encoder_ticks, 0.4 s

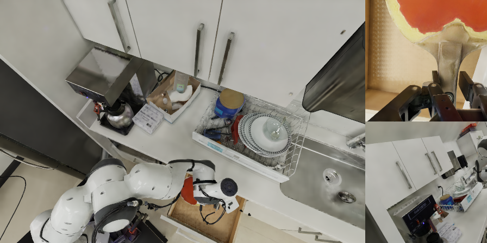R joints -8 41 -27 -104 27 141 14, 536 -353 45, 0 1 -100, 92 40 0, 33. Camera 338 -293 1185, 34 29 -89, 64 -77 -1
1958,2519,1736,859,2358,3647,2211,33

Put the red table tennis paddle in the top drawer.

1901,2593,1779,888,2385,3699,2162,0
